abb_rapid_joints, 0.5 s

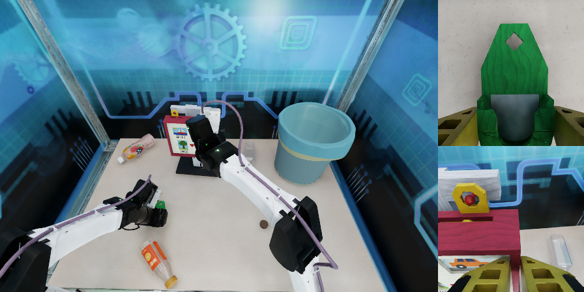R joints 39 120 116 -24 39 18, 515 -21 307, 93 -5 -37, -6 -100 -1, 7. L joints -21 89 48 -28 -5 -15, 307 200 52, 36 -4 -93, -11 -99 0, 56. Camera -42 -63 807, 69 3 -72, 2 -100 -1
T_ROB_R: MoveAbsJ [39.2,119.7,116.2,-24.1,39.4,18.1], vmax, fine, tool0;
T_ROB_R: g_MoveTo 6.7;
T_ROB_L: MoveAbsJ [-21.2,88.6,47.6,-27.5,-4.9,-14.7], vmax, fine, tool0;
T_ROB_L: g_MoveTo 55.6;

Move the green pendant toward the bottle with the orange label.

T_ROB_R: g_MoveTo 0.0;
T_ROB_L: MoveAbsJ [-36.7,90.2,52.0,-34.3,-11.9,-33.1], vmax, fine, tool0;
T_ROB_L: g_MoveTo 14.3;
